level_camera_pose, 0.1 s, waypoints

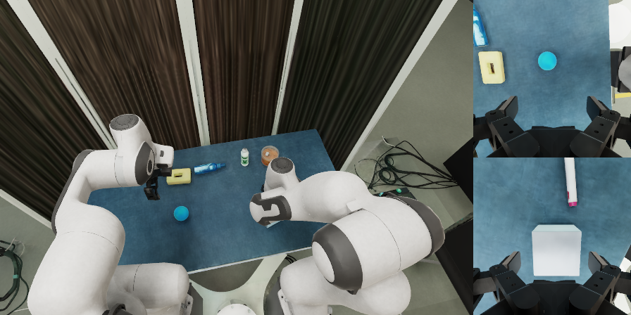R 137 1044 455, 1 100 1, 48 0 -88, 85. L -276 842 448, 1 100 -2, 5 -2 -100, 85. Camera 1143, -1 83 56, 100 1 0
R534761364501600501548500412085 L431711362501600498505498400085

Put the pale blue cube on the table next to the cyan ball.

R534763363500600500548500412085
